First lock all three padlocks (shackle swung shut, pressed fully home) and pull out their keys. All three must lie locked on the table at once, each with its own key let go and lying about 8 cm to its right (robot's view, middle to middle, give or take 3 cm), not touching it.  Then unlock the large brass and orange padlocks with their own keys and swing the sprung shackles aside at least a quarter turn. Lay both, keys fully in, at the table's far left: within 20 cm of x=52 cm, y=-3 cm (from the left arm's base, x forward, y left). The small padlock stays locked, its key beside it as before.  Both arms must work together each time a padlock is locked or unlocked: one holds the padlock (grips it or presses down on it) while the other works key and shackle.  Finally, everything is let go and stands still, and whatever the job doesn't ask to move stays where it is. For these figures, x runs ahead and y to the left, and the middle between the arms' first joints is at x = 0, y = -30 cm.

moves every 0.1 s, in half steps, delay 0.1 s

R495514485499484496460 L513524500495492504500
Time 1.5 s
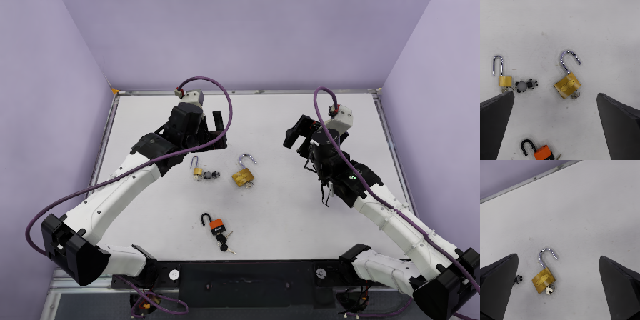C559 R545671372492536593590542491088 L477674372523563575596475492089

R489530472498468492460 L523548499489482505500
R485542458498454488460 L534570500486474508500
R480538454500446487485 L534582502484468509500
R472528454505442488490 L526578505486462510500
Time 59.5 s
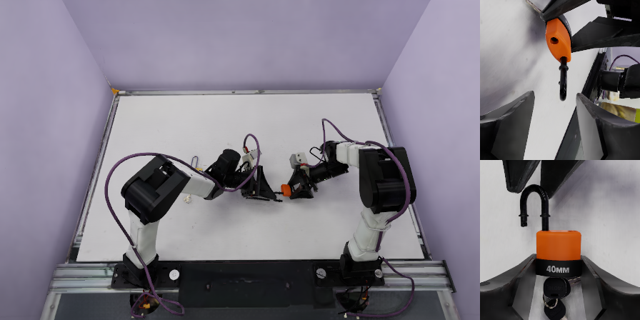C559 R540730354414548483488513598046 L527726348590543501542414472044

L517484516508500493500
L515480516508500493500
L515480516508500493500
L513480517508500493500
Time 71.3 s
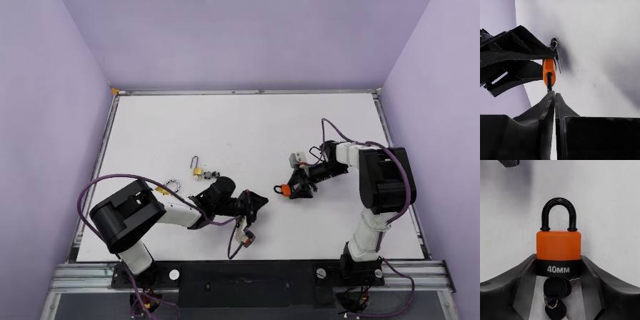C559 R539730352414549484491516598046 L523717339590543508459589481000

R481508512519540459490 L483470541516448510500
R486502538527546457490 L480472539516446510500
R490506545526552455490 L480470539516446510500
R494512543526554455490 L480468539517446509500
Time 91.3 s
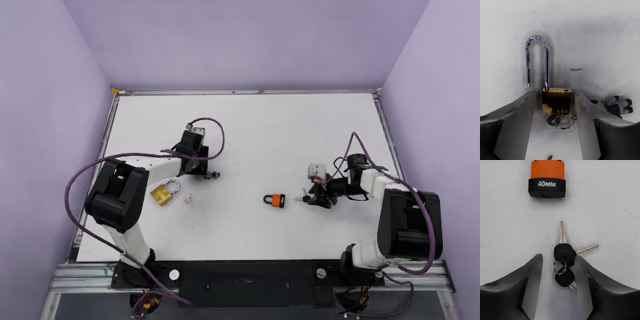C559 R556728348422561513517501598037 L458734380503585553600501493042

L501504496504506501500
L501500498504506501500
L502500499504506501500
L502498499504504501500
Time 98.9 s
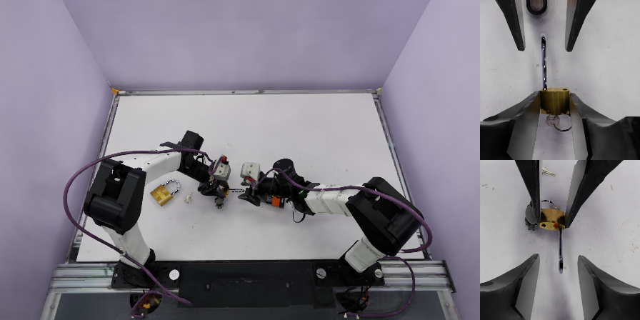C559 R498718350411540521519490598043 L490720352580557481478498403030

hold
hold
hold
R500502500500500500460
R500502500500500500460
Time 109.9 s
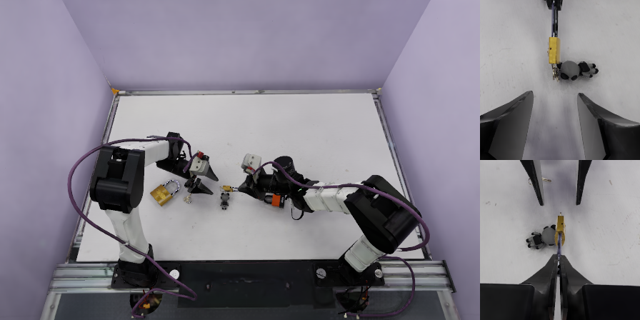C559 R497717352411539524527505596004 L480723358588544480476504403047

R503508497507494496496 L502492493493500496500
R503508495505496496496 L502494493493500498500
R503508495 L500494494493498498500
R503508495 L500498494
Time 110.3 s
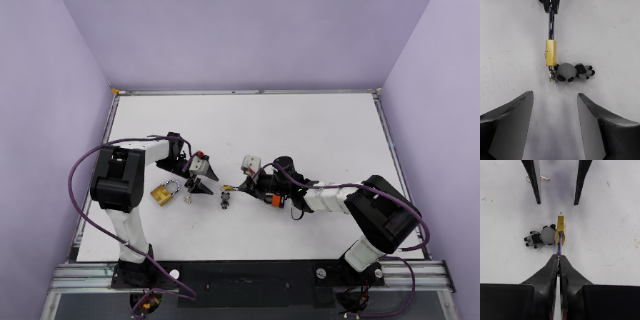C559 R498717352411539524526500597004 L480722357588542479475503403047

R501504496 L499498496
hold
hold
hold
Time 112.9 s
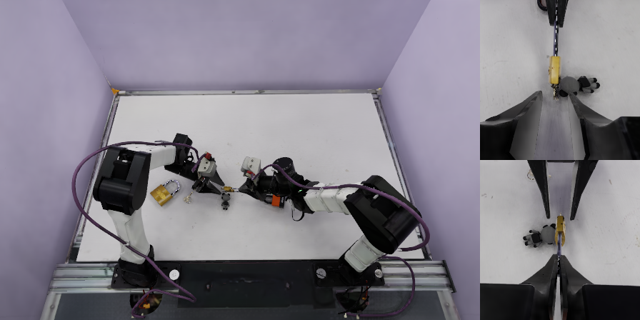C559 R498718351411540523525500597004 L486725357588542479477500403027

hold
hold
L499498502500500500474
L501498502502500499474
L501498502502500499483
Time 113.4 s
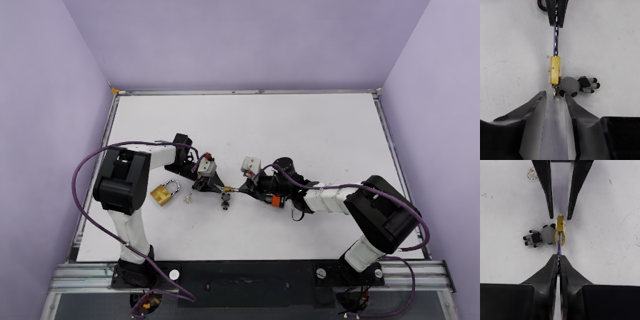C559 R498718351411540523525500597004 L486725357588542479477500403011

hold
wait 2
R508496500 L495500504
R514494498 L490502503
R520492496 L487504504
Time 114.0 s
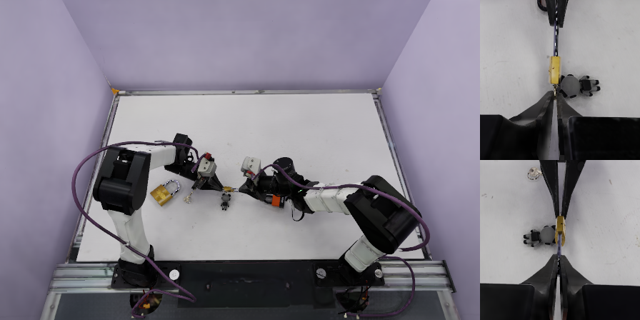C559 R498718351411540523525500597004 L486725356589541479476501403003

R516494497 L489506505
R516496497 L486510508
R518496497 L482512510
R522496496 L480516510
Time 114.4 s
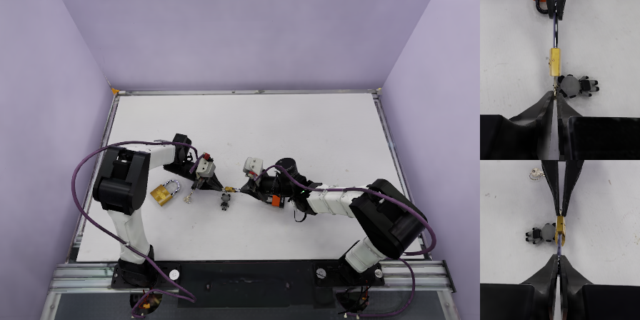C559 R499716350411539524525499597004 L485724356589540478475502403003

R522498496 L480518510
R518502497 L483518507
R513508500 L488522502493498504499
R511508501 L491524497491498505499
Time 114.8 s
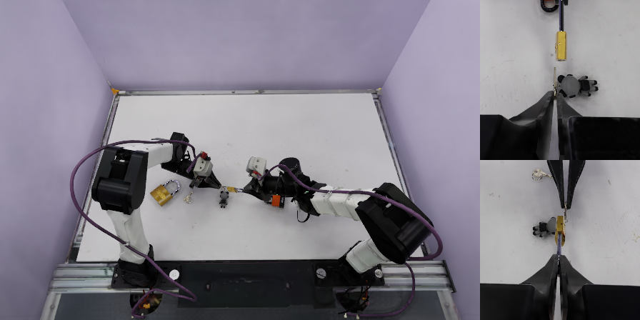C559 R501715349411538523525500597004 L484723358589540480475505403003

R509508502 L491524498491498505499
R507506504 L491524498491498505499
R507506504 L491522498491498505499
R507504504 L492514500495500504499
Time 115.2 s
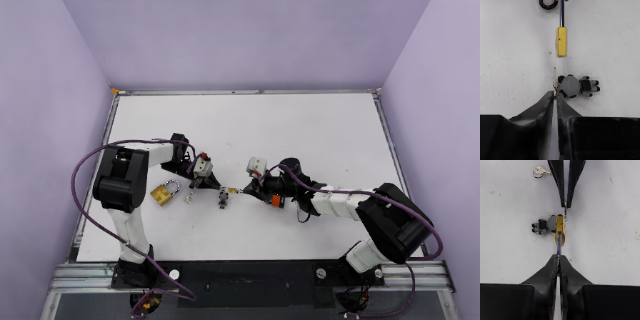C559 R502715349411539523525501597004 L483725357589540479476503403003

R505504503 L496506501
hold
hold
L498502499
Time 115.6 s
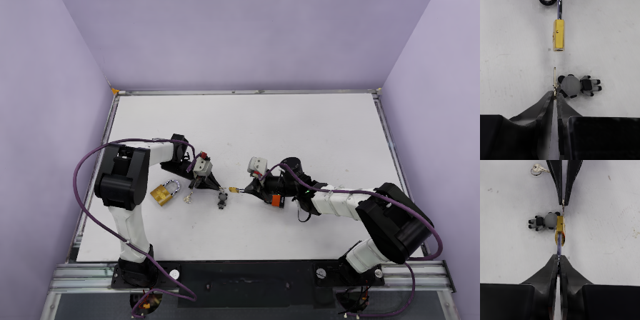C559 R502716350411539523525500597004 L483726358589540478476501403003

L498502499
hold
hold
hold
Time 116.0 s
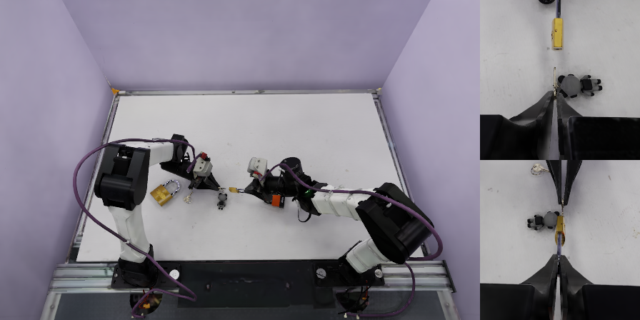C559 R502716350411539523524500597004 L483726357589541478476501403003

hold
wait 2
R501502516490510507496 L500478500
R502504533480520516496 L500458500
R502504548471530523496 L502440501501496502499
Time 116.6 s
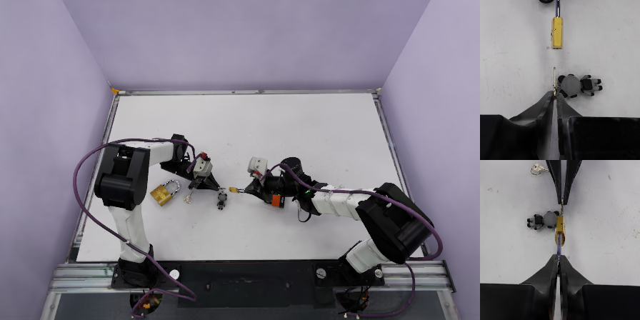C559 R503716350411539523526501597004 L483726357588541478475500403003

R502508556467536529496 L503426503502494506499
R498502555468536533496 L504424507503490510499
R497494559469538534496 L505432511500488515499
R496490564469542536496 L507450510498486520499
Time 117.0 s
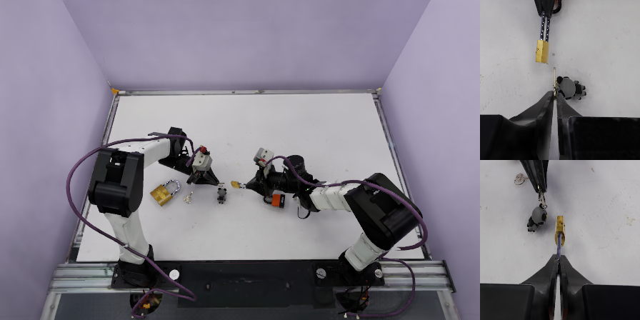C559 R504719356411535530538519590004 L482717359588544481478502402003

R499488567469542536496 L508464512494484523499
R498488570471544536496 L510470512494482523499
R501488573471544536496 L510470518498482521499
R500484575471546536496 L509470524502480520499
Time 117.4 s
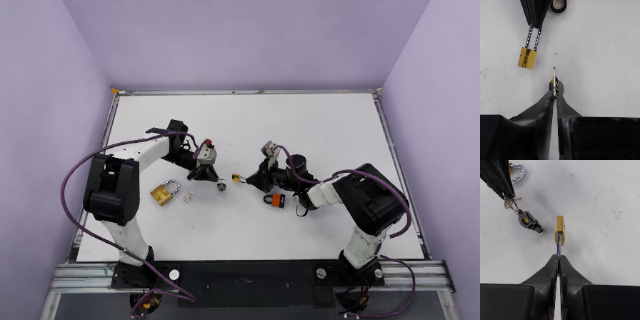C559 R504721363413529541550539578004 L482713360584552484484495401003

R499480580474546537496 L511468528504480520499
R496474585474546537496 L512470528506480519499
R495470587476546538496 L512470528506480519499
R497472589476546538496 L512470528508480519499
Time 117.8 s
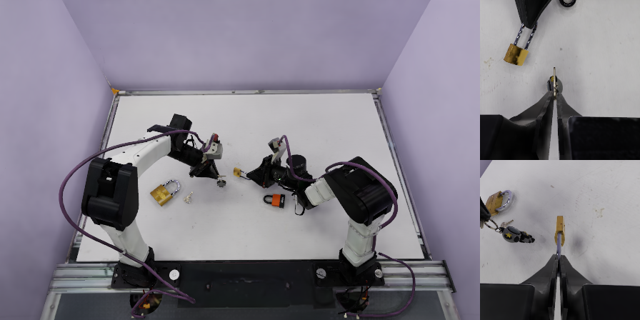C559 R505723370419527551557557559004 L483711362578561489492492401003

R501476585474548539496 L511468530508480519499
R502480585474548537496 L512466532510478518499
R502480585474548537496 L514466533509478516499
R503478587474548537496 L514466531508476514499
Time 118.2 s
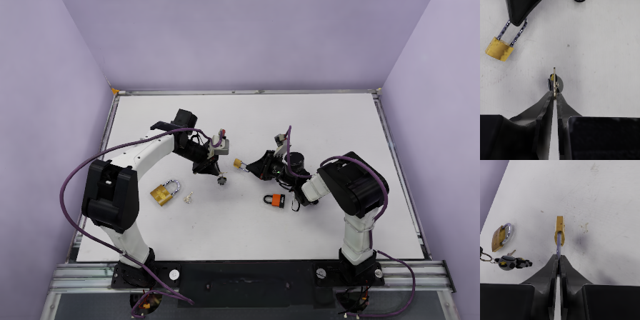C559 R505723378426526562557572538004 L484710364572569494500491400003

R505480586474548537496 L516466533510474514499
R507484586474548537496 L517466535510472512499
R508490583471548536496 L519464536511472509499
R509494564479538527496 L517464535514478504499
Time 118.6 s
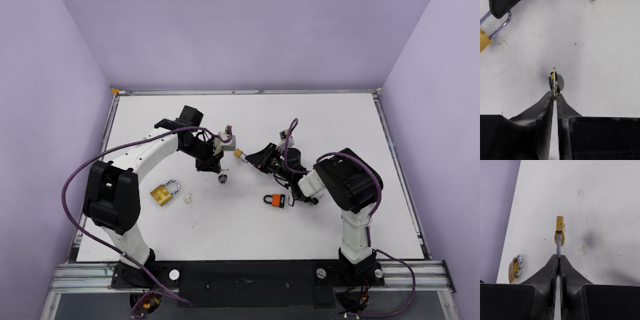C559 R505722387434525571551584518004 L485709366566575499511490401003

R510498560478536525496 L517464535515478502499
R510498555480534523496 L516466533515480502499
R507498558482534522496 L520464532515480500499
R507496550486528517496 L519462530516486497499
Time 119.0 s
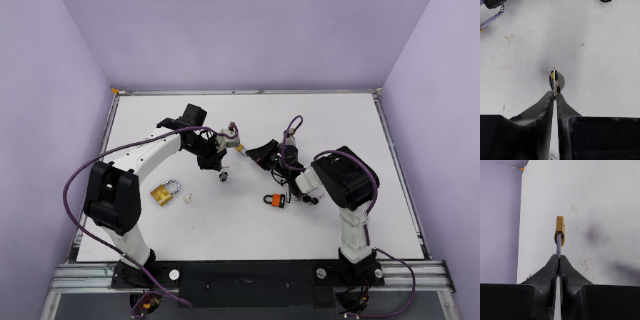C559 R506723392442527576544590501004 L485708368561579505520490402003

R507496546488526514496 L519462530517486495499
R506498542489524514496 L519464530517488495499
R505498544489524514496 L521464529517486495499
R505498544489524514496 L521462529517488495499
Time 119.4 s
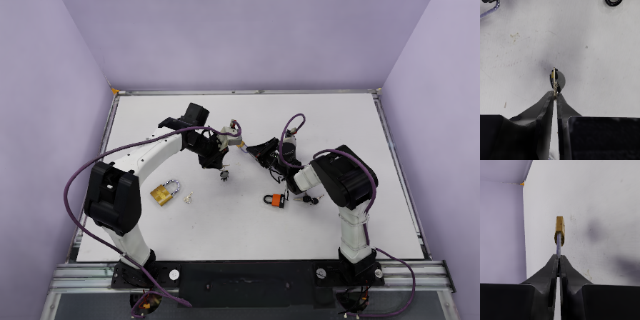C559 R507723396447530579539592492004 L485708369559580508525491404003

R505498544489524514496 L522462531517486495499
R505496538491520513496 L519460530519488494499
R503496532495516510496 L519462528519492492499
R504498526498514507496 L518462526519494492499
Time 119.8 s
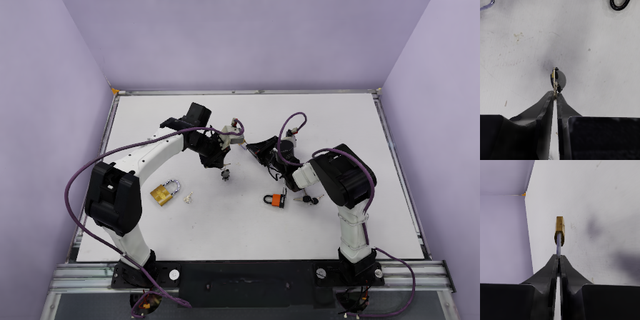C559 R507723399450532581534593484004 L486708370558581510529492405003

R504496526501512504496 L518464524516496491499
R504494526503512503496 L518464524516496491499
R502492527503510503496 L517464522516496491499
R501492523503508503496 L516466520517498493499
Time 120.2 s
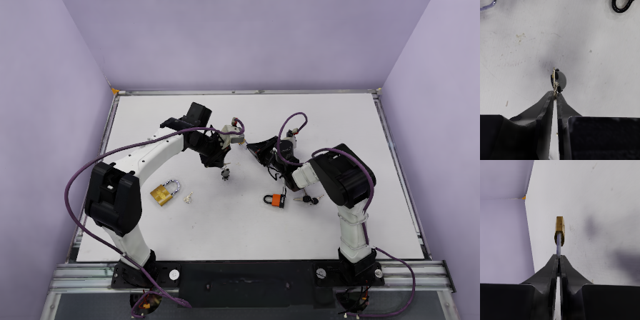C559 R507724400452532581532593482004 L486707371558581512530493405003

R500492515502506501496 L513472517513498494499
R502496506 L508484512508500498499
L502498508
L498508501
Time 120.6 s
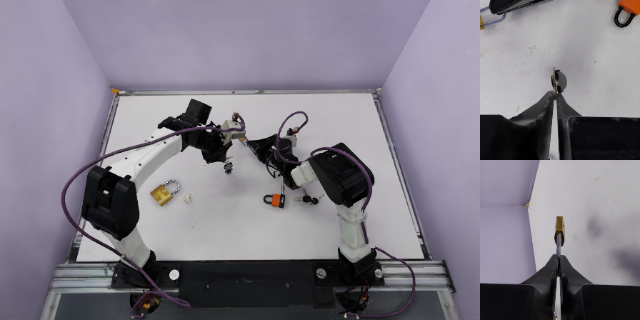C559 R507723402455531583531593482004 L489702373561577518531499405003

L497512497
L497512497
L497512497
L497512497
L499512496
L499510496
L499510496
L497510497
L499508496
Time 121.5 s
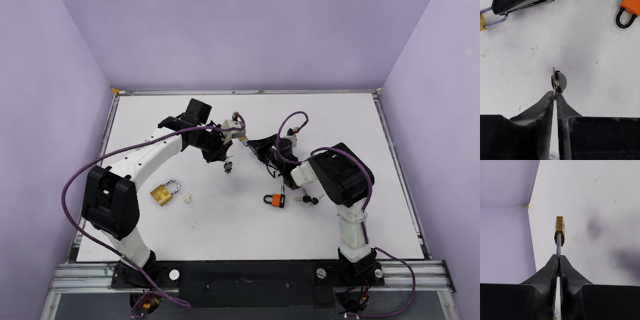C559 R508723402455531584531593482004 L489702373560577519531499405003

L499506496
L499504496
L497502497
L497502497
L499502496
hold
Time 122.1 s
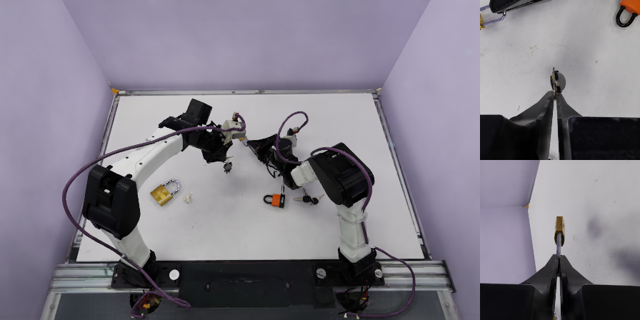C559 R508723402455531584531593482004 L488702373560578518531498405003

hold
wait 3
R503502516490510509496 L504498505502492499499
R503506532482520518496 L510496512502484499499
R505518544475528522496 L513494517504478499499
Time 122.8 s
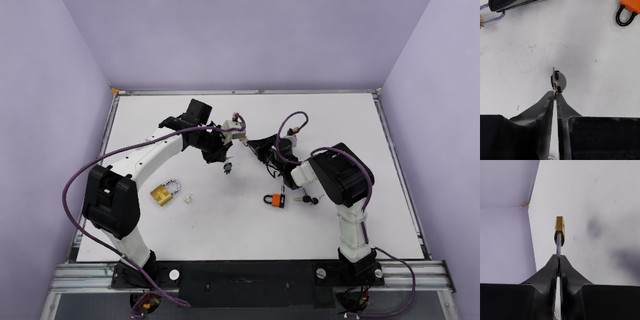C559 R507723403455532584529594480004 L488703373560578518531498405003

R505528553472532525496 L518492524506474498499
R511546536476528518496 L519490528507470496499
R513556521480520510496 L517488530509468495499
R514546511489514503496 L519488530508468493499
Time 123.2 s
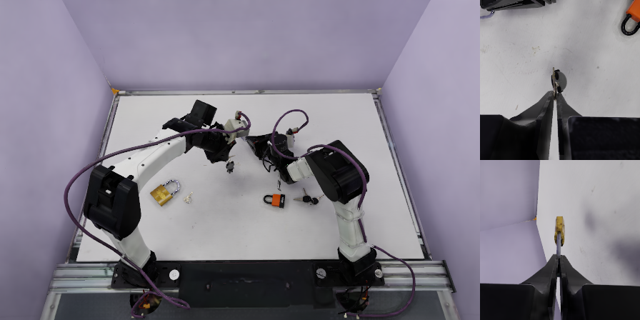C559 R507725408460535585517594469004 L490703374557579524540499408003

R509530510494510502496 L520486532510468491499
R507512510499508502496 L520482534512466490499
R505502511501508502496 L519482534512466490499
R505500511501506502516 L520480534513466488499
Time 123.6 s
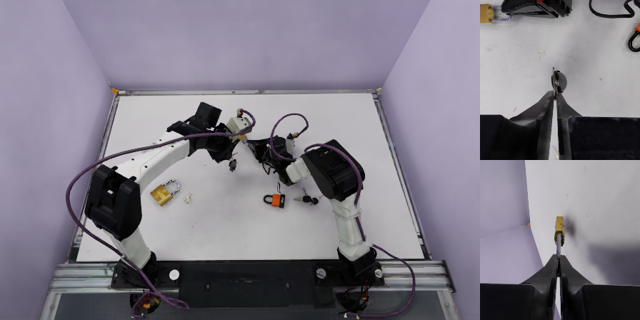C559 R507730408462539584515592464004 L492703376553578531550500414003

R505500511502506501516 L521478535513468488499
R505500511502506501515 L521478535515468487499
R505500511 L521474535515468487499
R508502500 L521476535514466485499
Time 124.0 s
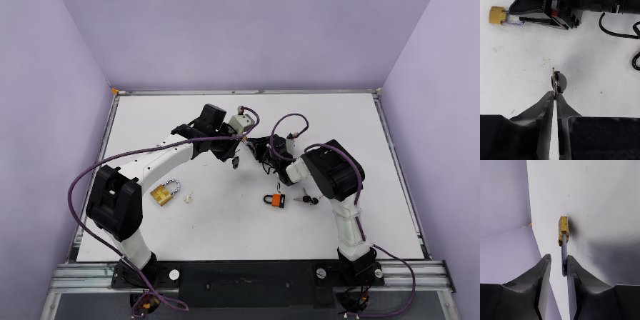C559 R508730408462538584514592465019 L495703379551577540560502420003

R512500486 L521476535514466485499
R515498475 L519478536514466485499
R518500463 L519478536514466485499
R519496459 L519480536514468485499
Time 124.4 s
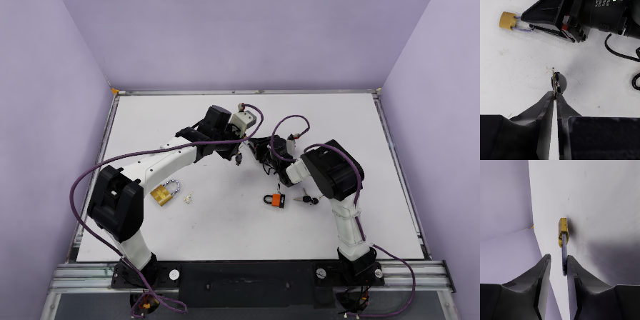C559 R509731408464538585514593465020 L497702381547574548570502428003

R516480464 L519482534515470487499
R513466473 L516486531513474488499
R507462483505500503500 L516488531511474488499
R505468488 L516488531511472488499
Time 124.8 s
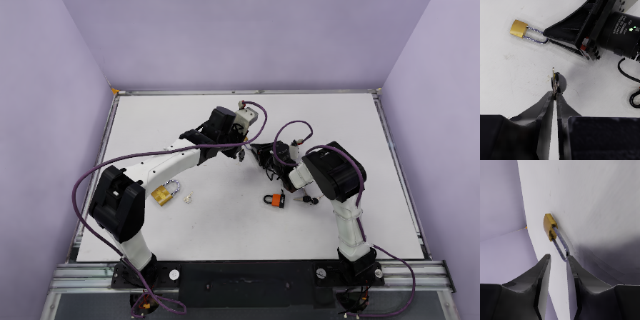C559 R512733404465540585514592463020 L499701383544571556577503436003

R503478489 L514488531511476488499
R504486486 L516484531513474488499
R504486486 L518480532514474485499
R503486489 L516478533513476488499
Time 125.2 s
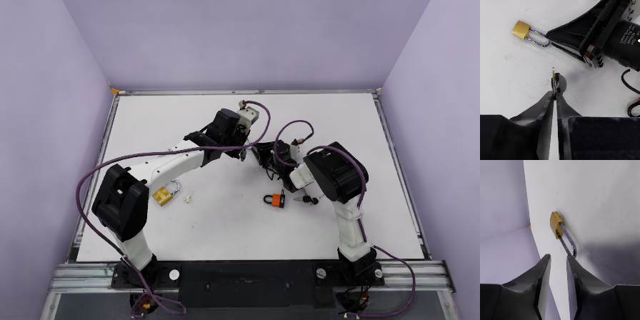C559 R512731403464539585514592464020 L500702384540569560582503442003

R500490494 L514480527511482488499
R499498496 L510480526512486490499
R499508496 L507474525511488488499
R499510496 L509470524511490488499
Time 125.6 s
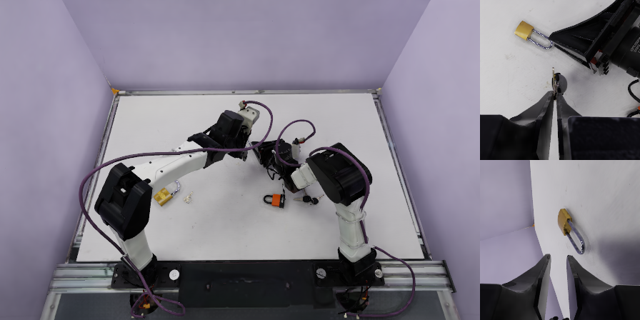C559 R512728403464537586513593465020 L501703385537569562585503447003

R499510496 L511472522511492488499
R499508496 L511472522512492490499
R499508496 L510474520510494491499
R499508496 L507480515508496493499
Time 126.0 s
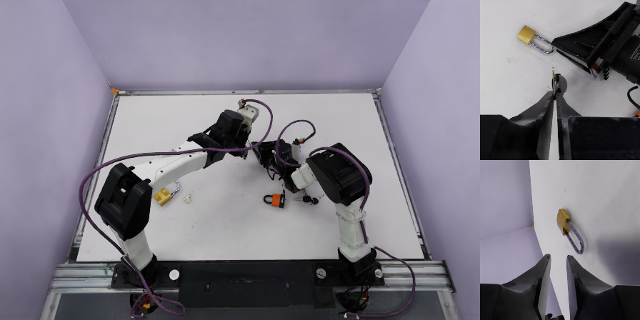C559 R512728403464537586513593465020 L501702386537567565586502449003

R499508498 L505486509505498496499
R499508498 L504490505
R499506498 L502494501
R499506498 L502494499
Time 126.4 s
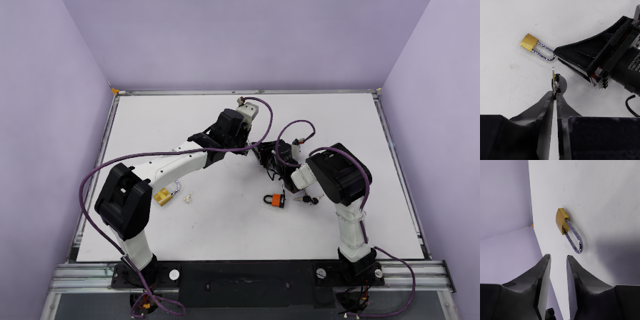C559 R512728402464538585513593465020 L502700388537564567587502451003

R500504500 L502496499
hold
hold
L499504496
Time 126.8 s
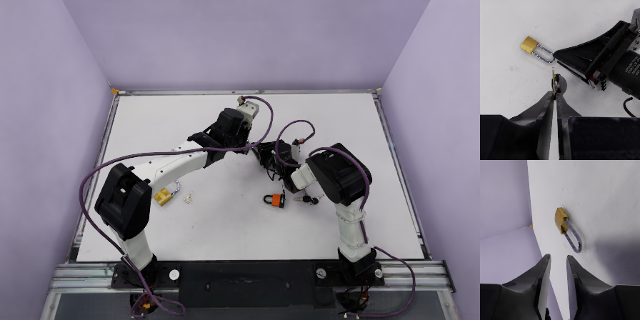C559 R512729402464538585514592464020 L502699388537563568587501451003

L499504496
L497504497
L497504497
L497504497
L497504497
L497504497
L497504497
L497504497
L498504499
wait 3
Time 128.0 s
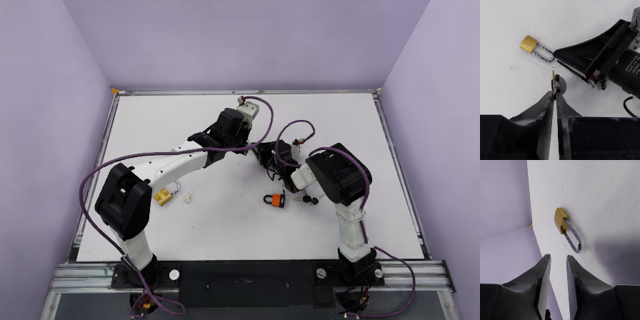C559 R512729402464538585514592464020 L502699388537564568587502451003

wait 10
R503472489
R508444479
R510436476
R519422467510492493500
R526426463517486487500
R534456454518478478500 L519506513502506501499
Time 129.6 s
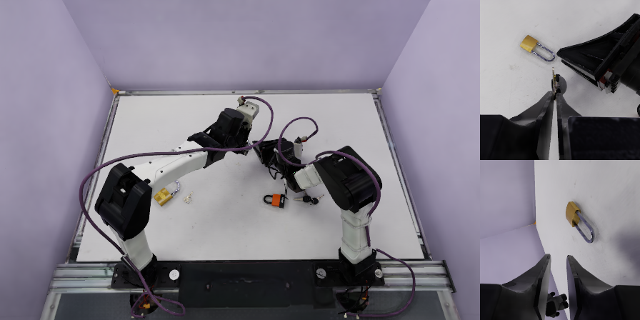C559 R513722399464538585515593465020 L502699388537564567587502451003

R534472454521474471500 L537512526503514503499
R534480461524470470516 L554518540506520505499
R528478460529468471516 L564514548507522504499
R524472462531466472512 L568506546511522503499
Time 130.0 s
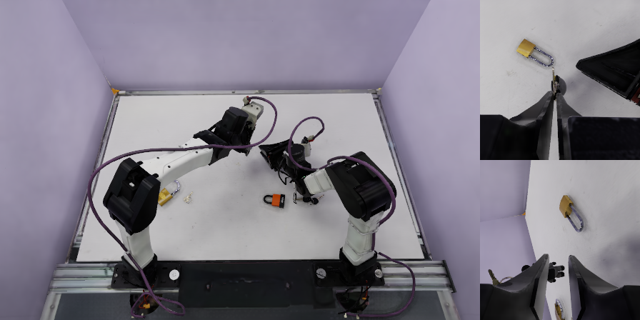C559 R520721393461539583529591471029 L505703391538566565585504447003

R523464464534466473500 L571498548513522500499
R521460466536466475500 L573498547512516498499
R523460466536464475500 L573500549511510495499
R523464464536464473500 L571504548508500493499
